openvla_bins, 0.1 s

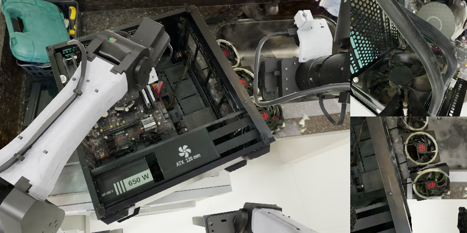R 212 -74 488, -12 -11 99, 99 -10 11, 94. L -162 -83 593, -48 -6 88, 31 92 24, 7. Camera 725, 7 -38 -92

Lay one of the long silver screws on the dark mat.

128 128 128 128 128 128 255 129 127 128 128 128 128 11
